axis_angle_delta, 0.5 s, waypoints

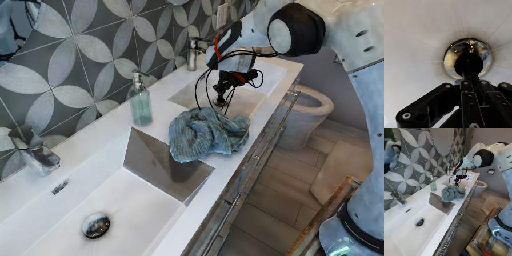R 698 -228 -94, 21 0 -98, -1 100 -1, 0. Camera 61 493 518, 58 -49 -65, -64 -77 1

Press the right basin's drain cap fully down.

position: 0.2 -0.1 -1.3; rotation: 0.07 0.10 -0.99 1.3; gripper: 0.0
